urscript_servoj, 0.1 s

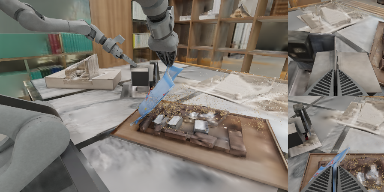R joints -46 -49 -8 -123 61 -63 -9, 563 -184 303, 62 33 -71, 46 -89 -1, 8. L joints 31 30 10 -72 -6 28 -43, 685 241 213, 63 -46 -62, -59 -81 0, 4. Camera 62 -642 433, 57 72 -39, 78 -62 0
servoj([-0.8074, -0.8576, -0.1423, -2.1417, 1.0565, -1.1028, -0.1559]) # right
rq_move(237) # right
servoj([0.5461, 0.5191, 0.1740, -1.2541, -0.1065, 0.4839, -0.7518]) # left
rq_move(247) # left

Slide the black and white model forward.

servoj([-0.7673, -0.9512, -0.2238, -1.9485, 0.9182, -0.9198, 0.0654]) # right
rq_move(255) # right
servoj([0.5439, 0.5185, 0.1747, -1.2533, -0.1092, 0.4811, -0.7571]) # left
rq_move(255) # left
